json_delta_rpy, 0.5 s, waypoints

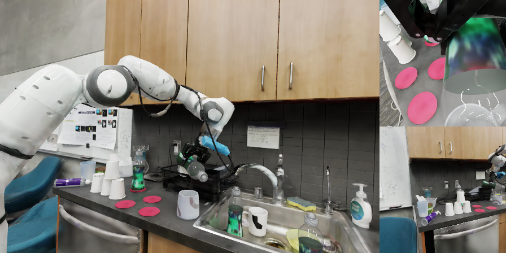R 616 -210 320, -5 50 -86, 75 -55 -36, 62. Camera -163 -563 499, 91 41 0, 41 -91 4

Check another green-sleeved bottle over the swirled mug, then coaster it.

{"arm": {"position": {"x": 17.3, "y": 33.7, "z": 7.2}, "rotation": {"roll": 13.5, "pitch": -1.2, "yaw": -6.7}, "grip": 0.34}}
